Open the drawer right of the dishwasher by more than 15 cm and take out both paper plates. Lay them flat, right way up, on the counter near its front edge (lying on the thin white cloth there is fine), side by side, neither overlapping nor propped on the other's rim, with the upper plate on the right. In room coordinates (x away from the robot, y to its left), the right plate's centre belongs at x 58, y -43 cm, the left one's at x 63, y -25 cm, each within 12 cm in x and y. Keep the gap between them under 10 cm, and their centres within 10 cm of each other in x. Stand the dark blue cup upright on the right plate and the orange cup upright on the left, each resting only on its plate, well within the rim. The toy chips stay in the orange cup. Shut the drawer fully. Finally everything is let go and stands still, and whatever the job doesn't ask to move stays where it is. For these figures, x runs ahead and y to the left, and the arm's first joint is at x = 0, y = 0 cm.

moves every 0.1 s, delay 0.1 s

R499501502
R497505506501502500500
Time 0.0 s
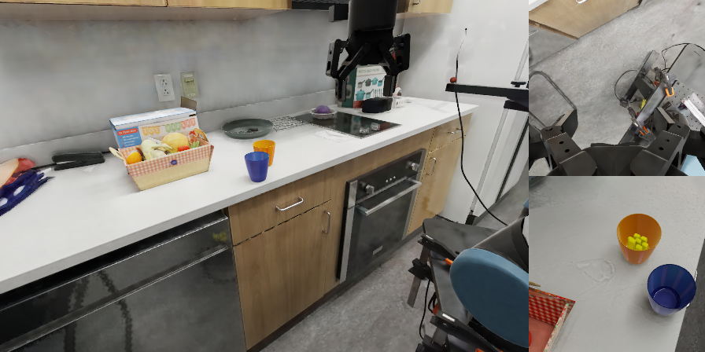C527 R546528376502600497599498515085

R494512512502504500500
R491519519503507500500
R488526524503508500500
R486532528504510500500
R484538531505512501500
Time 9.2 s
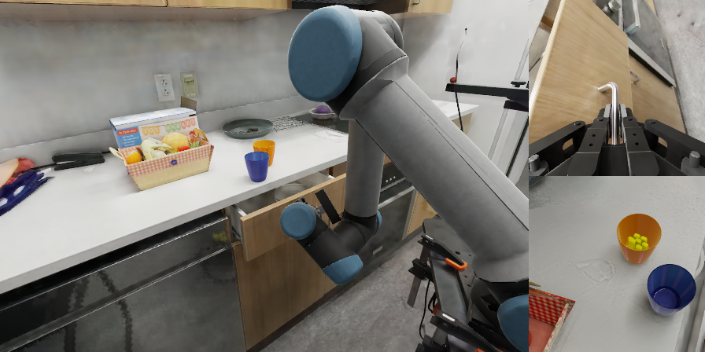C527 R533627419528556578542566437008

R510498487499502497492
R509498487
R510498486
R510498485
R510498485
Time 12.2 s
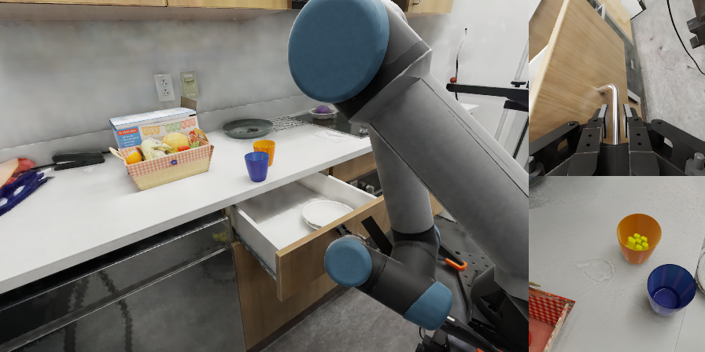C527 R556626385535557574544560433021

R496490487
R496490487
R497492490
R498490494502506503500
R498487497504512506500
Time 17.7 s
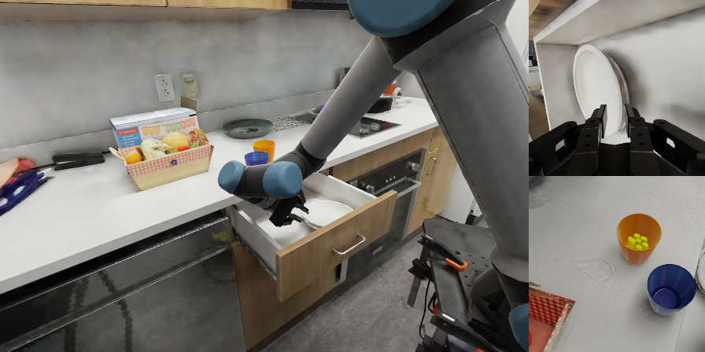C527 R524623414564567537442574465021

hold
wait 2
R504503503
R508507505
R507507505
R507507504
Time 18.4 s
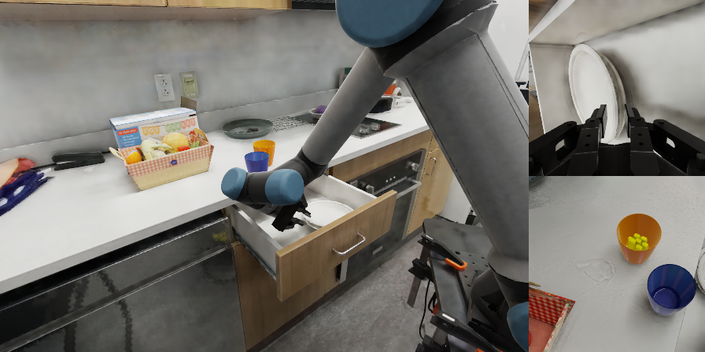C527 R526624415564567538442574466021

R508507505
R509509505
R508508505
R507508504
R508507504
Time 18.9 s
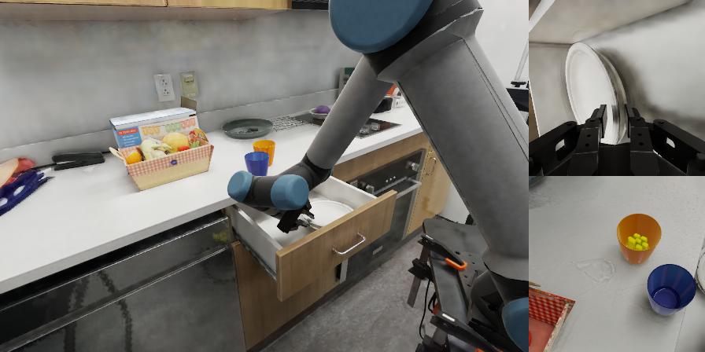C527 R529628417564567538442574466021

R505505503
R503503501
R501501500500500500479
R501500500500500500479
R501499501500500500480
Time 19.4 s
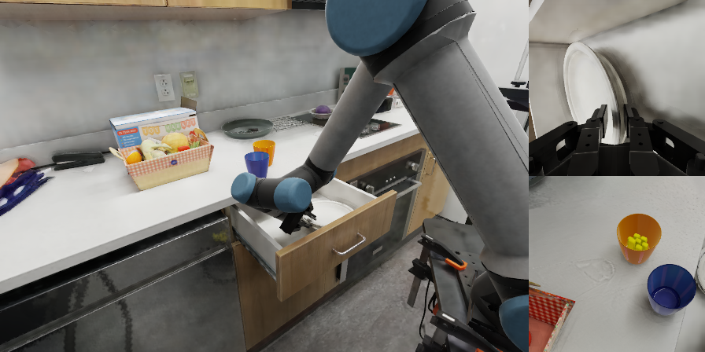C527 R530629417564567538442574466008

R500499501500500500492
R500494500500500500492
R499488500500500500492
R499483501
R498483501
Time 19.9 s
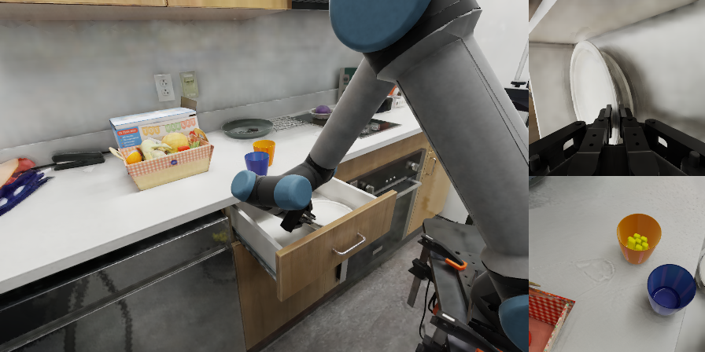C527 R531626418564567538443574465007

R497483502
R496482503
R497487503
R498493502
R498498501
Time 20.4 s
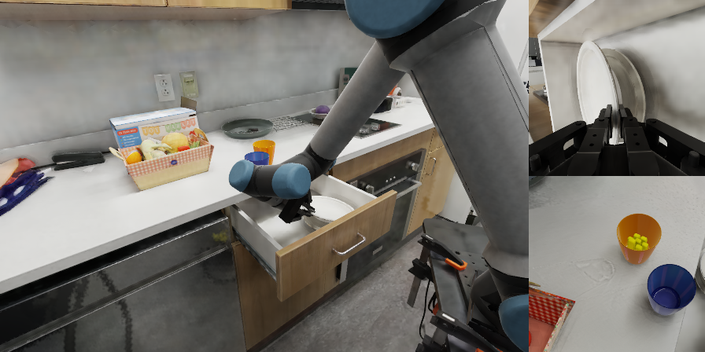C527 R530620418564567538443574465007

R499498501
R499498501
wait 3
R500489502500499501493
R503461504499497502493
R509426505498494502493
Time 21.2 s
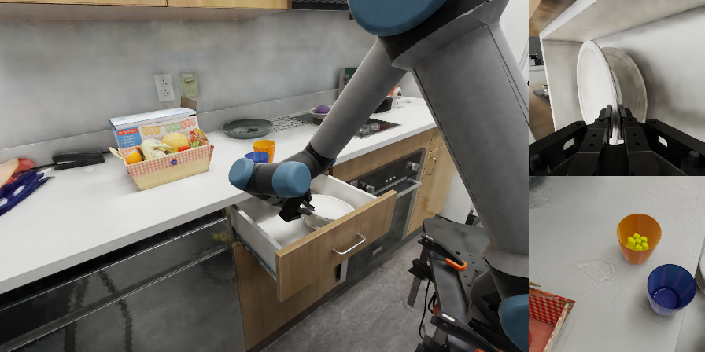C527 R530616419563568538442574465007

R517401501498492503493
R523398496498491502493
R525412491499492502493
R520442492499494501493
R511474495
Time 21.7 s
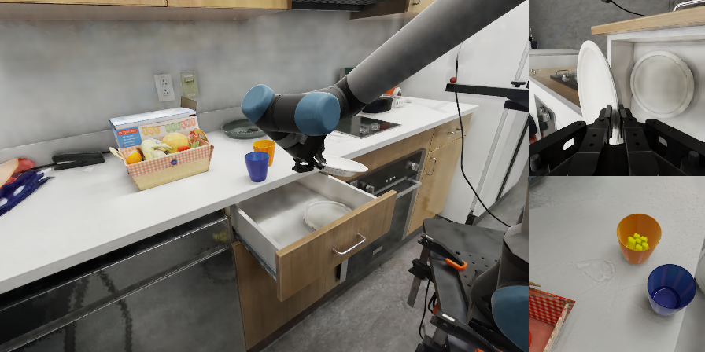C527 R538575418555571544445571456007

R504495498
R502502499
R501502499
R501502499
hold
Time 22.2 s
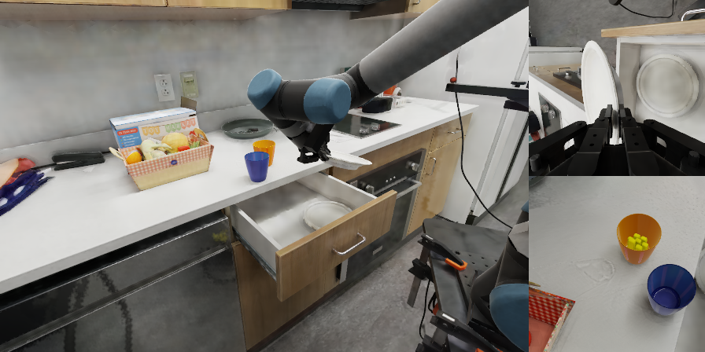C527 R539573417555571545445571456006

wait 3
R498501510
R494502538502499499494
R492503576504498497494
R496506609507498495494
R507511630508499493494
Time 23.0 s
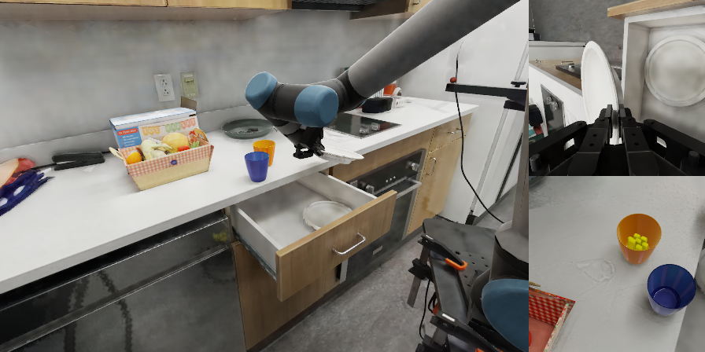C527 R537575440556567548448574457006

R523518635509500491494
R537524629508501490494
R546526609507502490494
R545525582505503491494
R533517550503502494494
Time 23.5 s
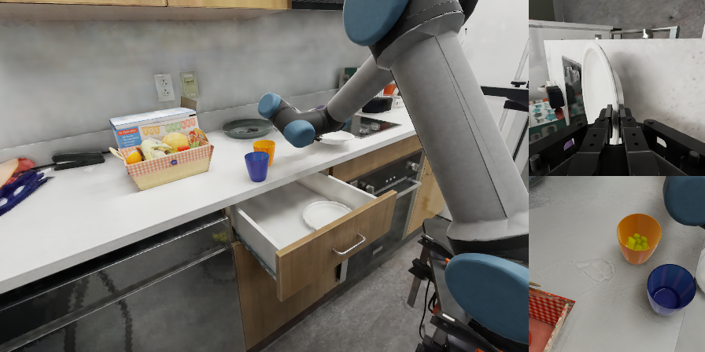C527 R550584490564554554458584467006

R516507522501501497494
R504501506
hold
R500498501
R500498501
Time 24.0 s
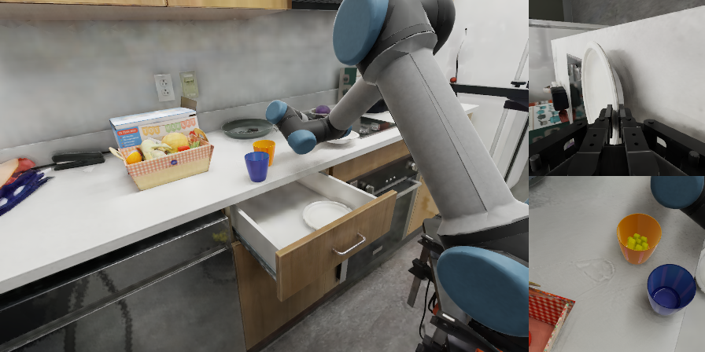C527 R556587499567550554461586469006

R500498501
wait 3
R500504501
R500509501
R500511500
R500511500
R500509500
R500510499
R500507499
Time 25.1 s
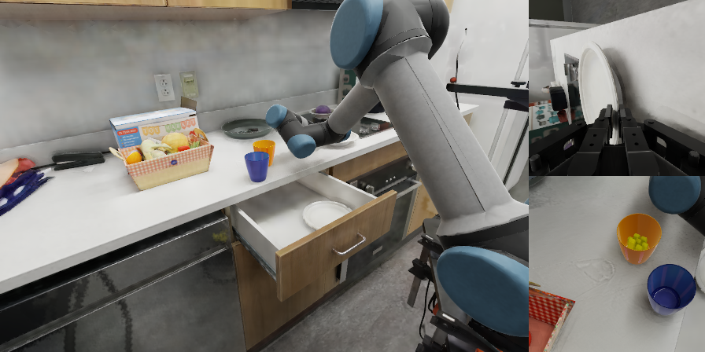C527 R556591499567550555461587469006

R500505499
R500504499499500500515
R500504499499500500515
R500503499500500500515
R499501499500500500505
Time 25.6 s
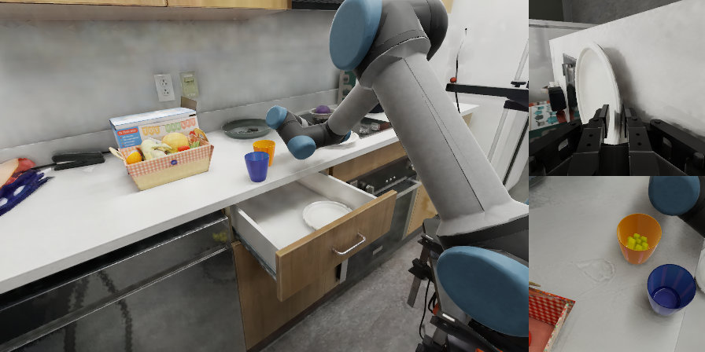C527 R556592499567550554461586469019

R496497496
R492494493
R493493494
R493491494500500501500
R492488494499500502500
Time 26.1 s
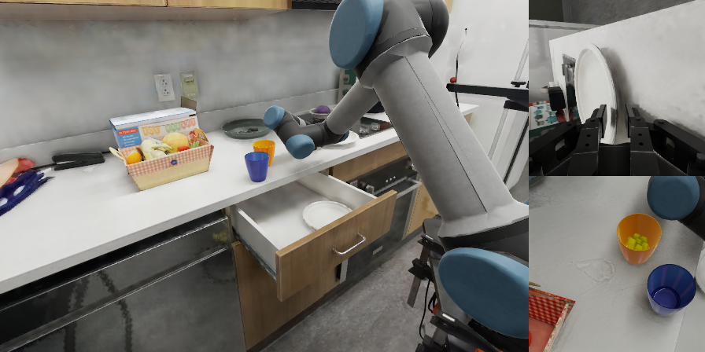C527 R554591497567551554461586468021

R493489495
R495487497497500506500
R496485498494501509500
R497486498495501508500
R498485500495501509500
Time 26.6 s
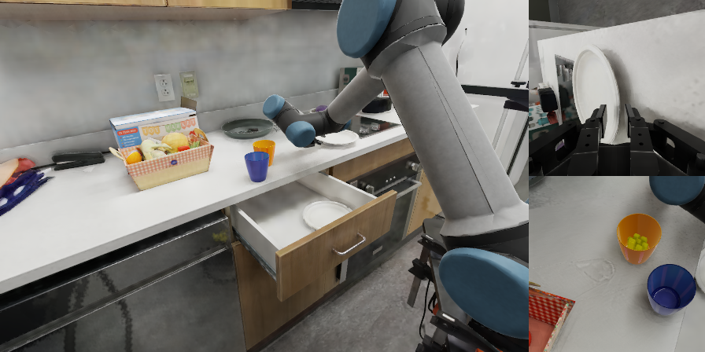C527 R552587495563560549453580462021

R500483500494501511500
R500484501495501509500
R500485500495501509500
R499484501493501510500
R499484501494501510500
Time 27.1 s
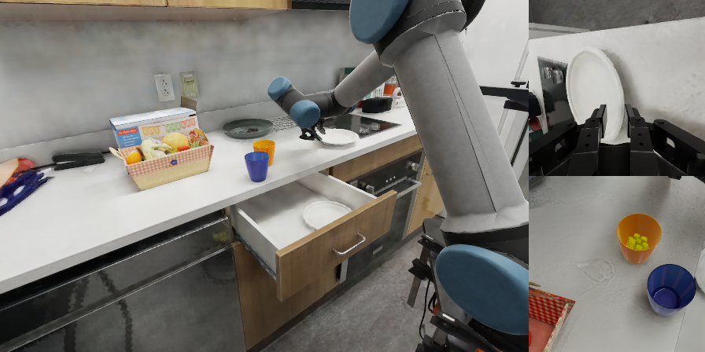C527 R551583494554574541442568455021

R499484501494501509500
R499483500494501511500
R500484501495501509500
R500484501495501509500
R500483501494501510500
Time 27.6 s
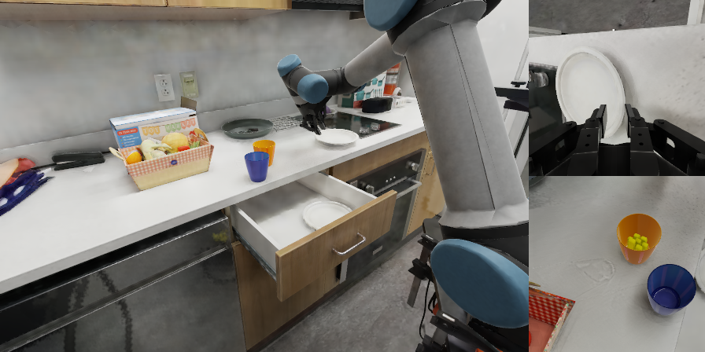C527 R551578494544584533433555450021

R500484501495501509500
R499484501495501510500
R499483500493501511500
R499484501494501510500
R500489501498500504500
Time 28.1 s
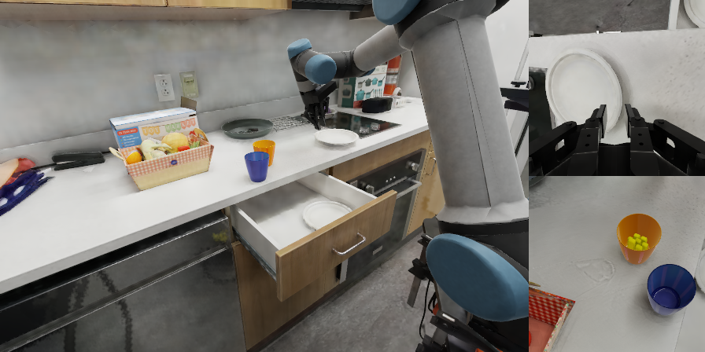C527 R550573493530593523425538446021

R501494502
R501494501
R500495501
R500495501
R500497501
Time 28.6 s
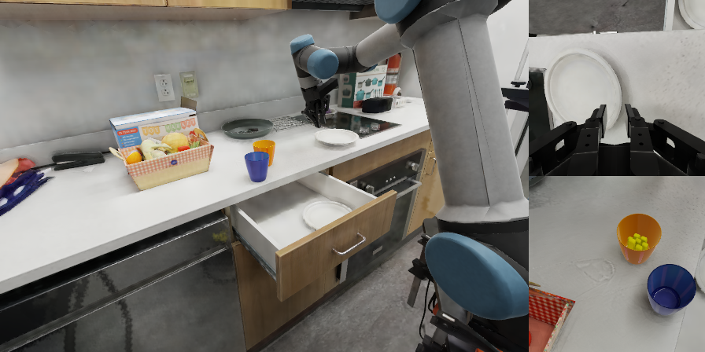C527 R550572494528593522424536445021

R500498501
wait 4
R487500490499500503500
R453502465495500510500
R413504428490500518500
R387503396485501524500
